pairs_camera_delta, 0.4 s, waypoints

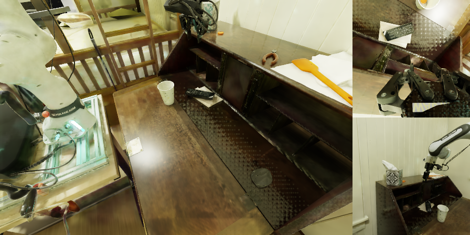R 85 -372 674, 14 51 85, -77 -48 42, 53. Camera 526, -8 -69 -72

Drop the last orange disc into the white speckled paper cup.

position x=+132 y=-104 z=+52 rotation rx=+8.9 ry=-14.3 rz=-27.6 grip=-1
